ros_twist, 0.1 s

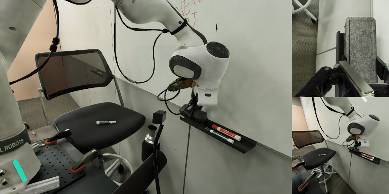R 641 -239 62, 39 36 -85, 92 -17 36, 50. Camera -7 -585 395, 66 67 -35, 71 -70 0

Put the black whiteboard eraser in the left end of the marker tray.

twist: {linear: {x: -0.002, y: 0.000, z: -0.013}, angular: {x: 0.00, y: 0.00, z: 0.00}}
gripper: {position: 0.009}
